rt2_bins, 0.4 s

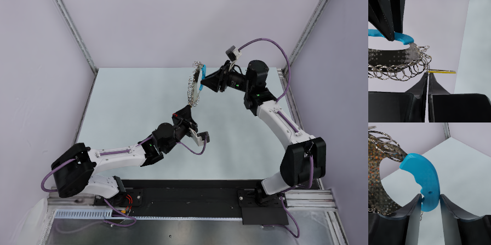R 380 -59 334, 46 89 -4, 84 -44 -31, 27. L 292 4 262, 78 -63 -1, -11 -13 -99, 2. Camera -192 11 952, 52 2 -85, 1 -100 -1

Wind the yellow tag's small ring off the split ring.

0 119 126 130 130 131 112 255 127 126 130 109 142 143 212
